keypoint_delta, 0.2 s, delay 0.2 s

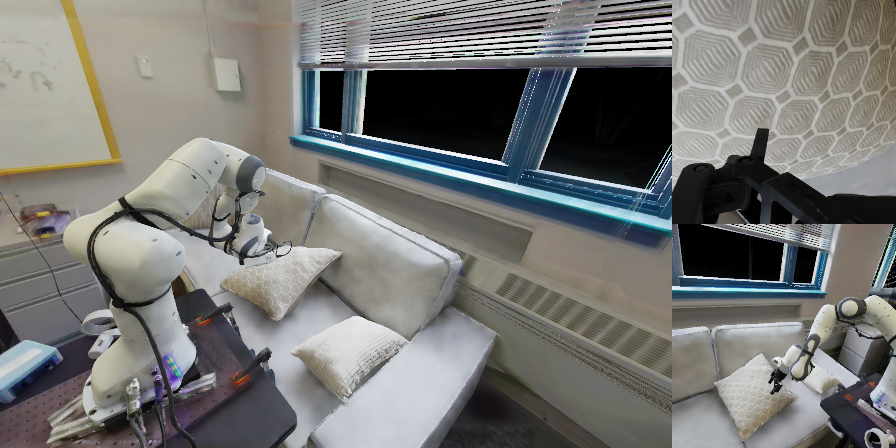R -358 771 1080, -14 92 37, -92 2 -40, 85. Camera 998, 2 44 90, 100 -4 0

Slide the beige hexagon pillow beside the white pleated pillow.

R457535622492493514490490517
